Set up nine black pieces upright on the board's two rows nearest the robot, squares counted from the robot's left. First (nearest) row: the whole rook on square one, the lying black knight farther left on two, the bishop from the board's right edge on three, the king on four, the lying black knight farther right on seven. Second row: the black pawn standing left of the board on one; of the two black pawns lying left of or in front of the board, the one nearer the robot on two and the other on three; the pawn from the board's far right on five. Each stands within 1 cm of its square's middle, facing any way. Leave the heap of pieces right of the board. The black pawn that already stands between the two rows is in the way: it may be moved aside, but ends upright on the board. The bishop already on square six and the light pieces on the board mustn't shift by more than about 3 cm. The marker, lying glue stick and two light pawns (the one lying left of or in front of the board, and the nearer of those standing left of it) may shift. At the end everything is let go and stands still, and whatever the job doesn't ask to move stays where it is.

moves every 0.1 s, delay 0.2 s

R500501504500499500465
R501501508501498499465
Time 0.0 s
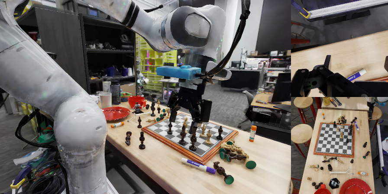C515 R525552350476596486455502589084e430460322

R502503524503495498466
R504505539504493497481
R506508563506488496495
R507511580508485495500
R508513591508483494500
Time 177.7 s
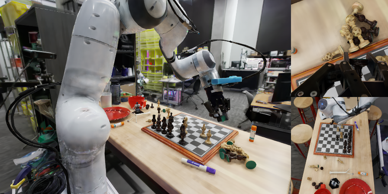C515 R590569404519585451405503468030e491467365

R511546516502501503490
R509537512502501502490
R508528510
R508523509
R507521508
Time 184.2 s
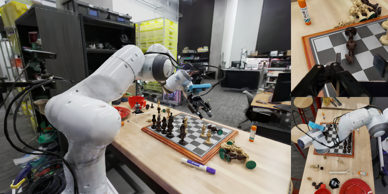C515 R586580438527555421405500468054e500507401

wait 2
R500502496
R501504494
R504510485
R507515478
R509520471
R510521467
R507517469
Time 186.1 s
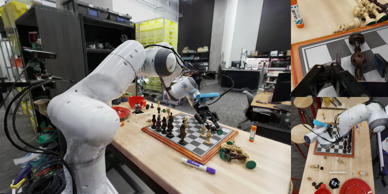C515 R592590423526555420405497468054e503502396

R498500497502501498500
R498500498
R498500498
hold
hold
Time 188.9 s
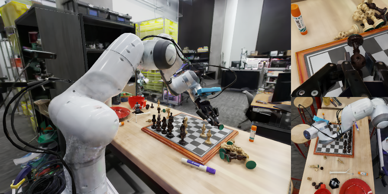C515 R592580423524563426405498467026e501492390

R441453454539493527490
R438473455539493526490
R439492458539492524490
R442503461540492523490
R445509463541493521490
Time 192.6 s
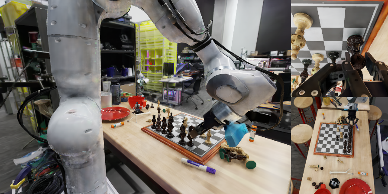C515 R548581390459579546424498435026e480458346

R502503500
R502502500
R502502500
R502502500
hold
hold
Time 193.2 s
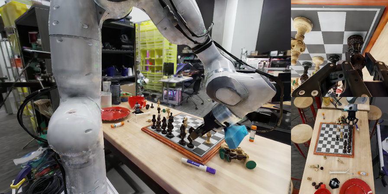C515 R549583389460579546424499435026e481458346

hold
hold
R500499500500500499540
R500499500500500499540
R500499500500500499540
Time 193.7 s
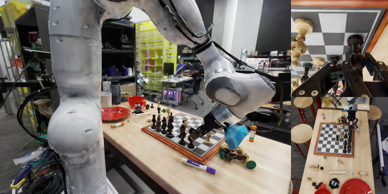C515 R549583389461580546424499436026e481458346

R499498500500500500534
R500495499500500500522
R501492497500500500511
R505484493
R508477488
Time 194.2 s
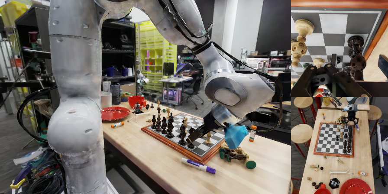C515 R549584390461580546424500436068e480458346

R503471494495503500500
R497467500489506499500
R484465512480510498500
R473464524474513496500
R466465531471515493500
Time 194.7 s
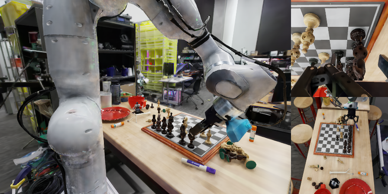C515 R551577390465582545421499439068e475457345

R463466533471516490500
R464467530471517488500
R467468527472518487500
R472470525474519487500
R476471525476519486500
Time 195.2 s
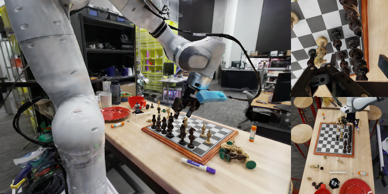C515 R539564405478596520410488457068e456454343

R481474521478517487500
R485474519480515488500
R490476515484513490500
R494478512486511492500
R499483506489508494500
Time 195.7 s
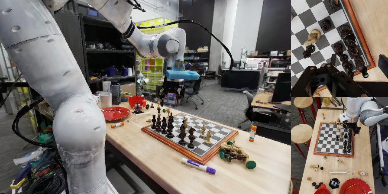C515 R527555417496600496402495479068e445455343

R502486502491506495500
R506490499494504497500
R508492497495503498500
R509493496496503499500
R509494496496503499500
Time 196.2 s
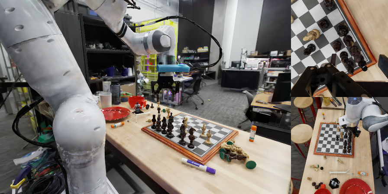C515 R524552421501599489401499486068e443455344

R509494496496502499500
R509494496496502499500
R508495497496502499500
R506497499
R505500500
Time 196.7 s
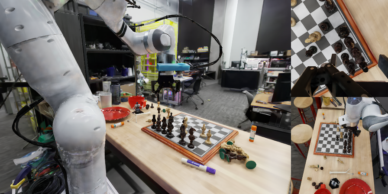C515 R525550420502599487401500488068e444455344

R503502500
R502502500
hold
hold
R498499500
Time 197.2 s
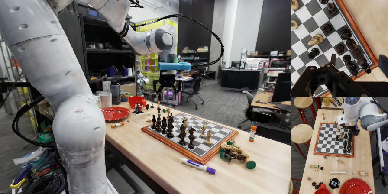C515 R526550420501599485401500489068e446455345

R498499499
R498499499
R498499499
R498499499
R498499499
R498499499
R498499499
R498499499
R498499499
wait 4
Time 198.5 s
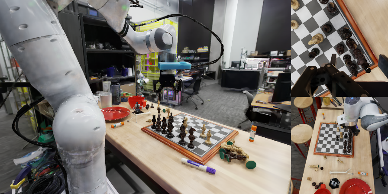C515 R526550420502599485401500489068e445455345

hold
hold
hold
hold
hold
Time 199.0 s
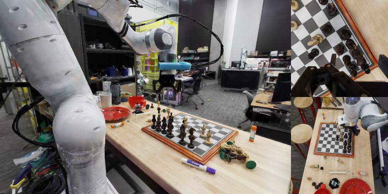C515 R526550420502599484401500489068e445455345

hold
hold
hold
hold
hold
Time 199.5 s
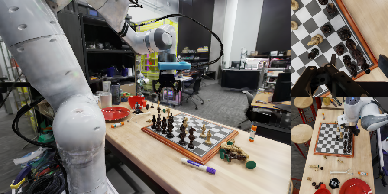C515 R526550420502599484401500489068e445455345

hold
hold
hold
hold
hold
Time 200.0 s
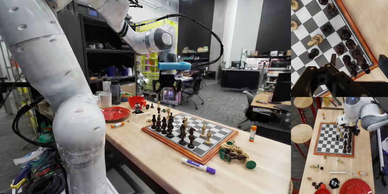C515 R526550420502599484401500489068e445455345

done
